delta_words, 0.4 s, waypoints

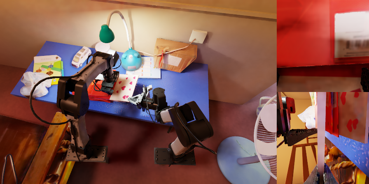R -52 757 363, -91 26 32, 24 97 -10, 5. L -159 776 456, 1 100 -2, 22 2 98, 94. Camera 865, 0 88 48, 100 1 0

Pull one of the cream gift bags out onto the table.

R right 161 up 32 near 14 tipnear 1 ccw 6 tipright 9 close 5 L left 1 tipaway 0
